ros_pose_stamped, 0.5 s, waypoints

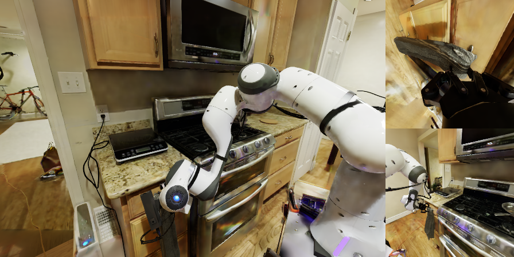R 629 117 -122, 63 -41 -66, 65 -19 73, 43. Camera 151 541 450, 56 -76 -32, -80 -60 1
pose: {position: {x: 0.6287, y: 0.1166, z: -0.1218}, orientation: {x: 0.755, y: 0.510, z: 0.157, w: 0.380}}
gripper: {position: 0.0432}

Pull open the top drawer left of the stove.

pose: {position: {x: 0.5592, y: 0.1365, z: -0.1197}, orientation: {x: 0.756, y: 0.505, z: 0.159, w: 0.385}}
gripper: {position: 0.0002}
